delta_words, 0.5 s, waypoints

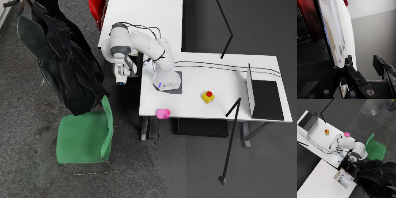R -192 1551 1253, 9 7 99, 22 -97 5, 45. Camera 1611, 0 89 46, 100 0 0

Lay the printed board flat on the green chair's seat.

R left 32 down 39 near 14 tipaway 3 ccw 4 tipright 12 close 1
